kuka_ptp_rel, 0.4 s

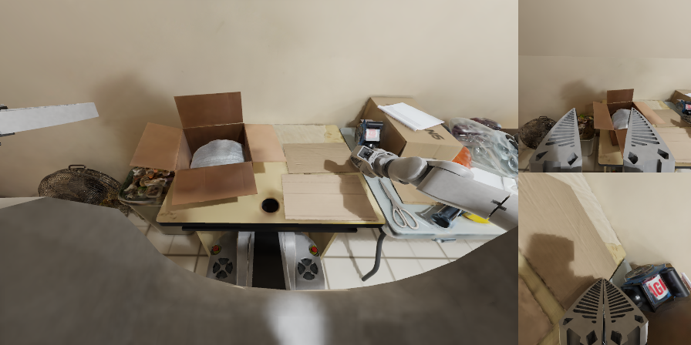R joints -87 -66 -21 -111 8 -33 3, 379 -373 19, 83 2 -55, 49 -49 72, 0. L joints 139 8 -139 -167 -141 65 3, 15 338 416, 94 1 -35, 2 -100 2, 119. Base. Head 0 45. Camera -240 24 550, 70 1 -71, 1 -100 0

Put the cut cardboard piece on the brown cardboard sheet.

R: PTP_REL {A1 -0.66, A2 0.04, A3 -0.02, A4 0.88, A5 -0.25, A6 1.35, A7 -0.74}
